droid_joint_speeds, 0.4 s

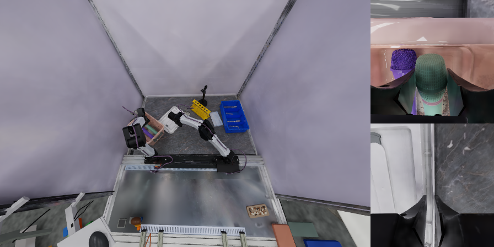R joints 55 144 127 -62 32 94, 354 102 37, 53 -16 -83, -60 -77 -24, 14. L joints 18 94 54 -18 -21 -27, 336 462 62, 37 49 -79, 78 -62 -2, 45. Camera -164 12 955, 49 4 -87, 1 -100 -4

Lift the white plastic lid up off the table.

[0.00, 0.01, 0.01, 0.00, 0.00, 0.00, 1.00, 0.00, 0.00, 0.00, 0.00, 0.00, 0.00, 1.00]
